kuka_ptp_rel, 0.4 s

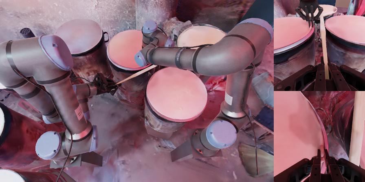R joints -50 -115 -102 -53 90 101, 540 -102 824, 0 0 -100, -88 -47 0, 11. L joints -82 -118 -158 36 35 53, 370 88 843, 41 -76 -50, -88 -47 0, 7. Camera -145 7 1715, 47 -3 -88, -6 -100 0

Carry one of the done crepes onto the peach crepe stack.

R: PTP_REL {A1 -0.01, A2 1.80, A3 1.69, A4 -3.59, A5 0.00, A6 -0.01}
R: GRIP(0.0)
L: GRIP(0.2)
